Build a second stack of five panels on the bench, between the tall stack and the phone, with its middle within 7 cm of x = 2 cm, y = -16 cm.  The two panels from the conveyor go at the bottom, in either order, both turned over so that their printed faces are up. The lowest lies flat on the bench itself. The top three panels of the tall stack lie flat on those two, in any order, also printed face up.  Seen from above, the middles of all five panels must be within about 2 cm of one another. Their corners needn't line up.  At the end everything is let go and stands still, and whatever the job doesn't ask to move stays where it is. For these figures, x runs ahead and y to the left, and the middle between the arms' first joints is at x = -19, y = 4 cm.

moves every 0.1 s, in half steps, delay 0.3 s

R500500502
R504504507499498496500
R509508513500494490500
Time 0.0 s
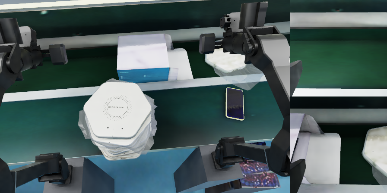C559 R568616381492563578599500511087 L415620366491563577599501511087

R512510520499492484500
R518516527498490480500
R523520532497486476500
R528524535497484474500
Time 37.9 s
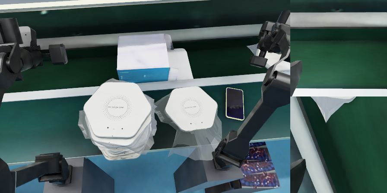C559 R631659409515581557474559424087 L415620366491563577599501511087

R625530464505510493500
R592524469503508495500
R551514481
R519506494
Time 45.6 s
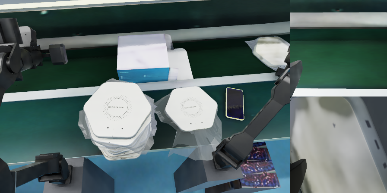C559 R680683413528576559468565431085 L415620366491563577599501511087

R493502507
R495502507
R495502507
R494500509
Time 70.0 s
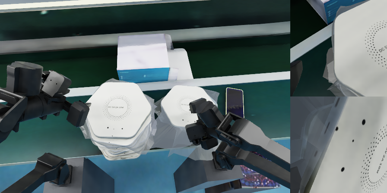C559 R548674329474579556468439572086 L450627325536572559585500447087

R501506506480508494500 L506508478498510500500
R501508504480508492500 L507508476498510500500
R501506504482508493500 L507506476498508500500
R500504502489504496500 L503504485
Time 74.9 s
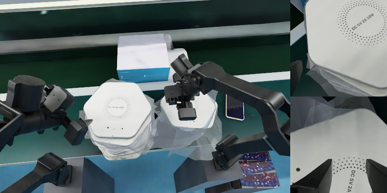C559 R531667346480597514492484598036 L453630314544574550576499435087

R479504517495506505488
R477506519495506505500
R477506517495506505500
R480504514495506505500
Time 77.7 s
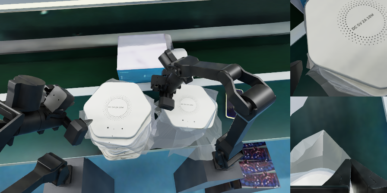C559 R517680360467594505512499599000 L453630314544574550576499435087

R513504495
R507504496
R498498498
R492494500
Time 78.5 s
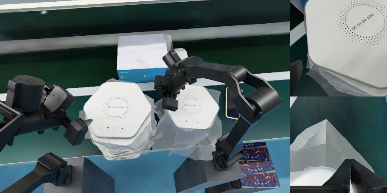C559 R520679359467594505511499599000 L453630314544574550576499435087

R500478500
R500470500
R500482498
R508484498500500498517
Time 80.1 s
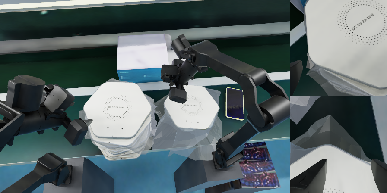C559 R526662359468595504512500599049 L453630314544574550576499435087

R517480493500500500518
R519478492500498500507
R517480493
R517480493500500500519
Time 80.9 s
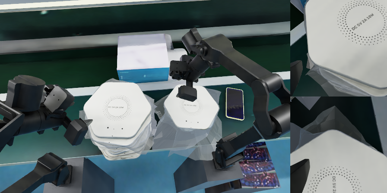C559 R533654356468595504512500599084 L453630314544574550576499435087

hold
hold
hold
R489496498502500502500
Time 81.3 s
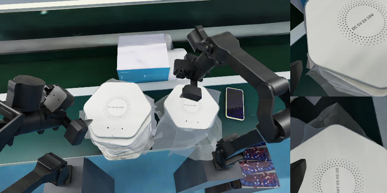C559 R535651354468595504512500599086 L453630314544574550576499435087

R464482491506502509500
R429460480510504520500
R403442465510504529500
R393430446507502535500
R394424432504500538500
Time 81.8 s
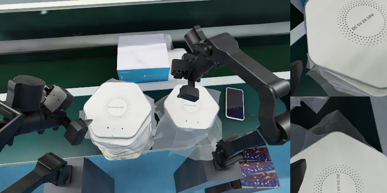C559 R531648353464593507513497599086 L453630314544574550576499435087

R410424426500498539500
R432436434496498531500
R461458457496498519500
R484484481500498508500
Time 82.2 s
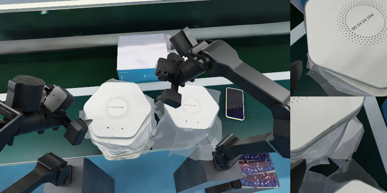C559 R511634342443582512515496599086 L453630314544574550576499435087

R497498496
hold
hold
hold
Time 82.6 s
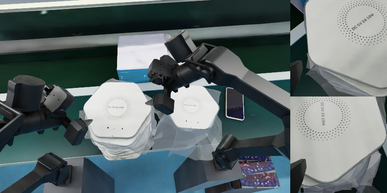C559 R503627335434574510514500599086 L453630314544574550576499435087

R501506506503494493500 L495508497497504505500
R502512510505488487500 L489514494496506509500
R503514514505484485494 L488518490494508511494
R505514513505484485494 L489520488494508511494
R505514513505484485500 L489520488494508511500
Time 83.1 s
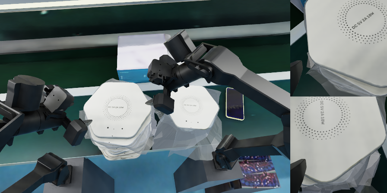C559 R503628335435575510513499599086 L453630313544575550575500434087

R504516511505482487500 L487518488494508511500
R505516513504482487493 L487516486494508509493
R504516511504482487494 L489518486492508510494
R506514511504482487500 L491516486491508508500
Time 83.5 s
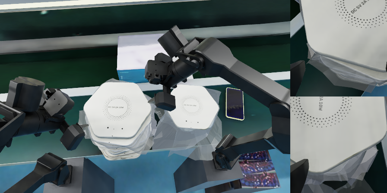C559 R504631338443582504499494600081 L450634311541580545571504430081

R506514511504482487500 L491516486493508507500
R506514511502482487494 L489516486493508507494
R506516511500482488494 L491516487493508507494
R504518507500484490500 L494518491493508507500
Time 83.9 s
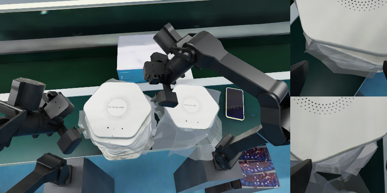C559 R504634340450587499486493599075 L448637308538584539567504426075

R501518506500486492500 L496520493493508507500
R499522504501488494500 L499522496493508506500
R499524504501490494500 L500524500493508506500
R496526503499490494500 L502528502493508506500
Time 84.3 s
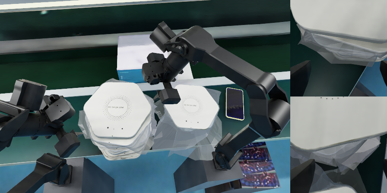C559 R505638341457590494474494596068 L446640306536587533562504422069

R496526501499490496500 L505528503495508505500
R496528499501490496500 L505528503495506505500
R498528498501492496500 L502530502493506507500
R498528500499492496500 L502528502493508507500
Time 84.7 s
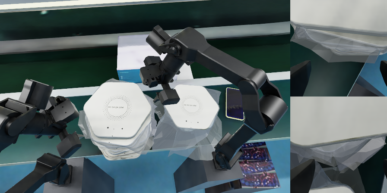C559 R505642342461592491467496594068 L446644306534590528558503419069

R498528500499492496500 L500528500493508506500
R498526498499490496500 L502528500495506505500
R497526496499490496500 L502530500495506505500
R498528498499492494500 L502530498493508506500
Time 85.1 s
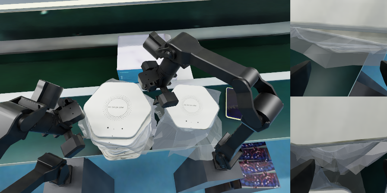C559 R504648341464593488460497592068 L447651306531593521554502416069

R500528498499492494500 L500528498493508506500
R497518496502494498500 L504518499496506503500
R495506497 L506506501
R489500494 L511500504
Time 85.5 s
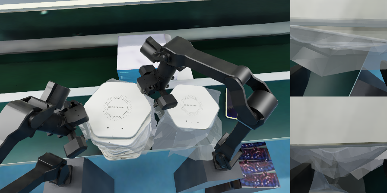C559 R503653341468593485455499589068 L447656306529594517550500414069

R484498491 L516500509
R482498491 L518500511
R482500491 L518500511
R482500491 L516500509
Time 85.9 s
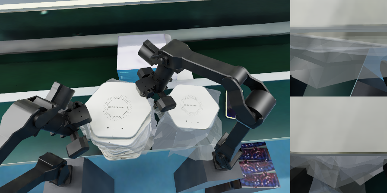C559 R502655339469594484453499588068 L449658306528595514547499412069

R484500493 L516500509
R489500494 L512498508
R486500493 L511500506
R484500489 L514498509
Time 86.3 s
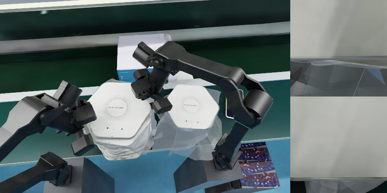C559 R499655338470594485453499588068 L452658308527595514548500412069

R481500487 L516496511
R483500487 L516494509
R485500489 L514496507
R485500489495496505500 L513496505
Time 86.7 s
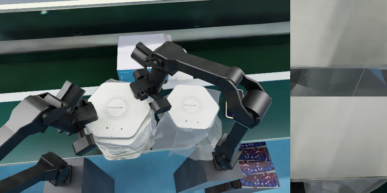C559 R499655339472595488454498589069 L452658308525596514548500412069

R485500489495496505500 L511496506
R485500489496496503500 L511496506
R485492489 L512488508
R485486489 L511480506
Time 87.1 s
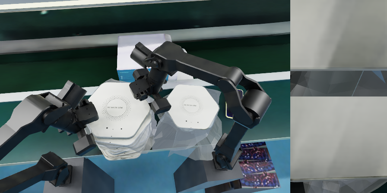C559 R499655339472595488455498589069 L452658308524596514548500412069

R485480489497498505500 L511476506
R485476487495498507500 L511474506503502495500
R485474487497496507500 L512472508503500495500
R485474487497496507500 L512472508503500493500
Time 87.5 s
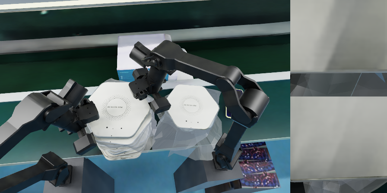C559 R499655339474596488455499589069 L452658308523597512549500413069

R483480487497496507500 L511480506503502493500
R483488487497496507500 L509488506503502495500
R483492487497496507500 L511492506503500495500
R485490487497496507500 L511492506503500493500
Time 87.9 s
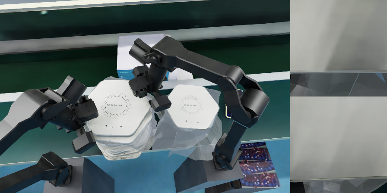C559 R499652339474596488455499589069 L452654308523597512549500413069

R483492487497496507500 L511494506503502493500
R484492489497496507500 L511494506503502493500
R485492487497496507500 L511492506503502495500
R483492487497496507500 L511492506503502495500
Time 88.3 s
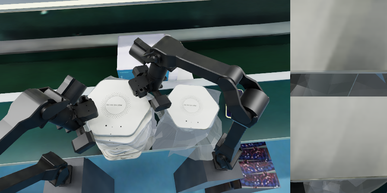C559 R499651339474596488455499589069 L452654308522597512549499413069

R485492487497496507500 L511492506503502495500
R483492487495496507500 L511492506503500493500
R485492487495496507500 L511492506503502493500
R483492487497496507500 L511492506503502495500
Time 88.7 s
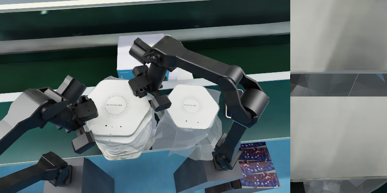C559 R499651339474596488455499589069 L452654308522597512548500413069

R485492487497496507500 L512492508503502495500
R485492487497496507500 L512492508503500493500
R485492487497498507500 L512490508505500493500
R483492487497496507500 L509492506503500495500
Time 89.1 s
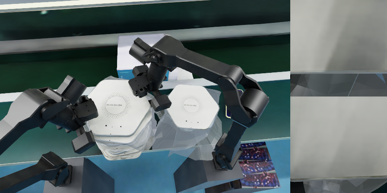C559 R499651339474596488455499589069 L452654308522597512549499413069

R483492487497496507500 L511492506503502495500
R483492487497496507500 L511492506503502493500
R485492487497496507500 L511492506503502493500
R483492487495496507500 L511492506503500493500
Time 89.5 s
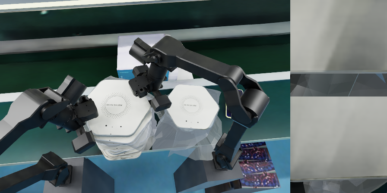C559 R499651339474596488455499589069 L452654308522597512549500413069

R485492487497496507500 L511492506503500495500
R484492489497496507500 L511492506503502495500
R485492487497496507500 L511492506503502493500
R485492487497496507500 L509492506503502493500
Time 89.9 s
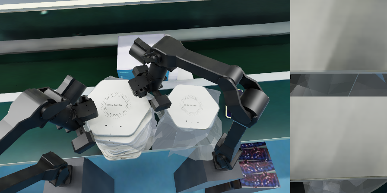C559 R499651339474596488455499589069 L452654308522597512549499413069

R485492487497496507500 L511492506503502495500
R483492487497496507500 L511492506503500495500
R483492487497496507500 L511492506503500495500
R483492487497496507500 L510492508505502493500
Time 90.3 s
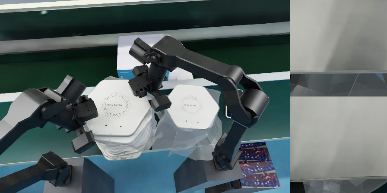C559 R499651339474596488455499589069 L452654308523597512548499412069

R483492487497496507500 L511492506503502493500
R483492487495496507500 L511492506503500495500
R485492485495496507500 L512490508503500495500
R485492487497496507500 L511492506503502493500
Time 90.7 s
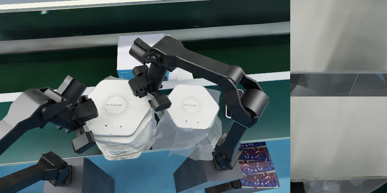C559 R499651339474596488455499589069 L452654308523597512548500413069

R484492489497496507500 L511492506503502493500
R483492487497496507500 L509492506503502495500
R484492489497496507500 L511492506503502495500
R485492487497496507500 L511492506503500493500
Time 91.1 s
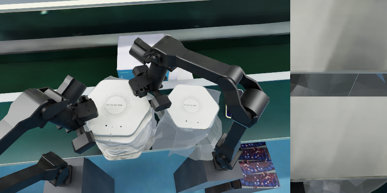C559 R499651339474596488455499589069 L452654308522597512549500413069

R496492491497498507500 L522492510503502493500
R507494494497498507500 L534492516503502493500
R509494494497498507500 L534490516503502495500
R507492494497496507500 L534490516503502495500
R509492496497496507500 L536492515503502493500
R507494494497498507500 L533492514503502493500
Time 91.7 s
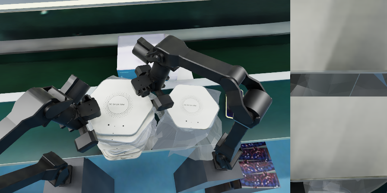C559 R502652340474596488456499590069 L455654309523597512548499412069

R507492494497498507500 L534490516505502493500
R509492496497498507500 L538490515503502495500
R507492496497496507500 L536490515503502495500
R509494494497496507500 L536490515503502493500
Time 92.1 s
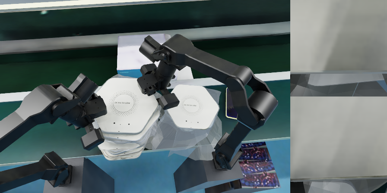C559 R506651341474596488456499590069 L459654311523597512547500412069

R511494496497496507500 L536492515503502493500
R507494496497498507500 L534492516503502493500
R507494496497498507500 L534490516503502493500
R509494496495496505500 L538490517503502495500
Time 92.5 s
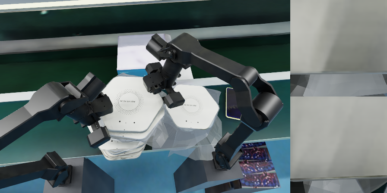C559 R511651342474596488457499590069 L464654313523597512547500412069

R507492496497496507500 L536490515505502495500
R507494496497498507500 L534490516503500493500
R509494496497498507500 L536490517503502493500
R507494496497498507500 L534490516503502495500
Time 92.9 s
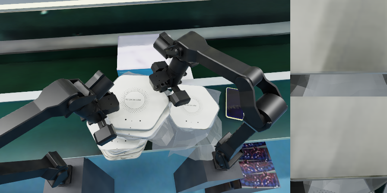C559 R515651344474596488457500590069 L468654314523597511546499411069

R509494496497498507500 L536490515503502493500
R509494496497498507500 L538490517503502493500
R507494496497496505500 L536488515505502493500
R507494496497496505500 L536490515505500493500
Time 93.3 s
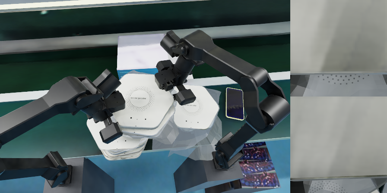C559 R520651345474596488458499591069 L472654316523597511545499411069

R510494498497498507500 L538488517503500493500
R507496496497498507500 L536488515503502495500
R507494496497496507500 L536488515505502495500
R510494498497496507500 L538490517505502493500
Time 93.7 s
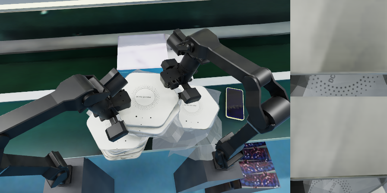C559 R525651347474596488458500591069 L477655318523597511545499411069

R507496496497498507500 L536490515503502493500
R507496496497498507500 L536488517503502493500
R512496498497498505500 L538488517505502493500
R508494498497498507500 L536488515505502493500
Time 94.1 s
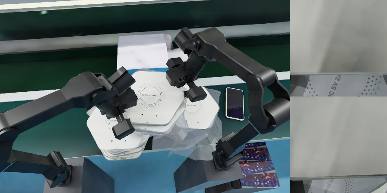C559 R529651348473596489459499591069 L481655319523597511545500410069

R508494498497498507500 L538488515503502493500
R512494498497498507500 L540488518503502493500
R507494496497498507500 L536490515503500493500
R508496498497498507500 L536490515503500493500
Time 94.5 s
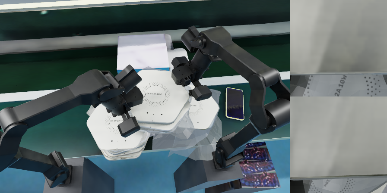C559 R534651350473596489459499591069 L486655321523597511543500410069

R510496500497498507500 L538488515503502495500
R508496498497498507500 L536488515505502495500
R507496496497498505500 L536488515505502493500
R510496498497498505500 L538490517503502493500
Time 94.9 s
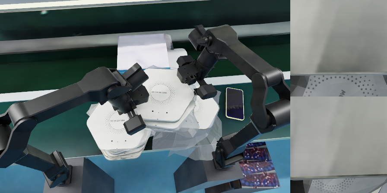C559 R539651351473596489460499592069 L490655323523597510543499410069

R508494498497498507500 L538488515503502493500
R508496500497498507500 L538488517503500493500
R510496500497498507500 L538488517503500493500
R506496499497498507500 L536488515505502493500
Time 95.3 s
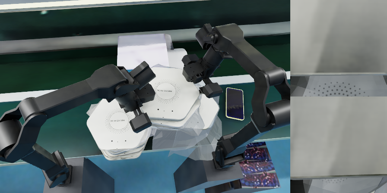C559 R544651352473596489461499592069 L495655325523597510542500409069

R506496499497498507500 L536488515505502493500
R510496500497498505500 L540488516503500493500
R508496498497498507500 L538488515503500493500
R508496498499498506500 L536488515503502493500
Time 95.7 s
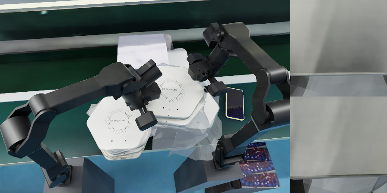C559 R549651354473596489461499592069 L500655326523597510541499409069

R510496500497500507500 L538488517503502493500
R508496498497498507500 L536488515505500493500
R508498498497498505500 L536488515505500493500
R510498500497498505500 L538488517503502493500
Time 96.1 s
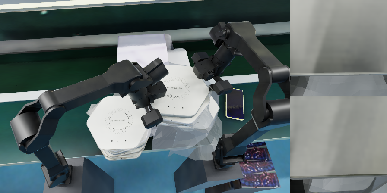C559 R554651355472596489462499592069 L505655328523597510541499409069

R506498499497498507500 L536488515503502493500
R506502499497498507500 L536494515503500495500
R508506500497498505500 L538496515505500495500
R500504498497498507500 L529494512505500493500
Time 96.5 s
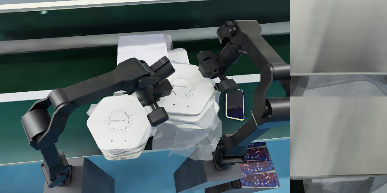C559 R558651357472596489462499593069 L509655330524597510540499408069

R500504498497498507500 L531494514504500491500
R506506499497498505500 L536496517503500493500
R502504498497498505500 L531494514503500493500
R502504498497498507500 L531494512505500493500
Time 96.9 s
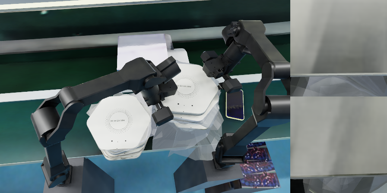C559 R562652358472595489462499593069 L513657331523597510540500408069

R506508499497498507500 L536498515505500493500
R500506498497496507500 L531494514505500493500
R493512497497496507500 L525500511503500493500
R495518497497498505500 L523508512503500493500
